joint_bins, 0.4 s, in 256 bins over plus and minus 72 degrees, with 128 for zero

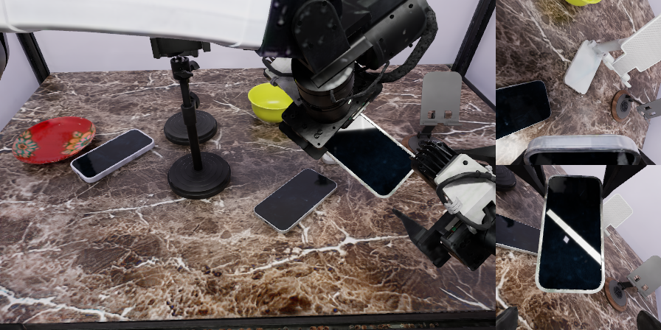R joints 98 59 17 -9 69 10, 142 -197 129, 91 30 -29, 42 -68 60, 94. L joints -71 128 115 -46 -29 -101, 253 -95 151, 59 -28 -76, 43 -69 59, 76. Camera -157 32 435, 75 -1 -66, -2 -100 -1

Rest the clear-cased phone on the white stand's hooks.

128 128 128 128 128 128 255 128 129 129 127 128 128 166
